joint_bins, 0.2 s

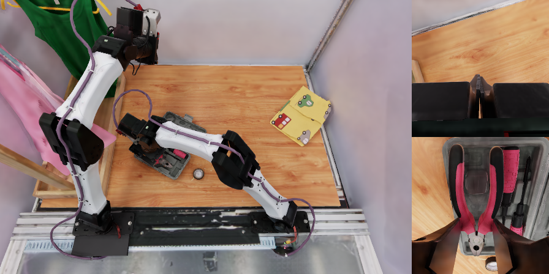R joints 63 134 118 -54 2 3, 232 142 54, 18 27 -95, 85 -52 1, 44. L joints -19 116 123 -42 0 0, 522 131 271, 76 -25 -60, -31 -95 0, 0. Camera -101 -30 844, 47 -2 -88, -1 -100 2

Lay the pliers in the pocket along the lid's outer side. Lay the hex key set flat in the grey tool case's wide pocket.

128 127 120 138 127 126 87 128 128 128 128 128 128 0
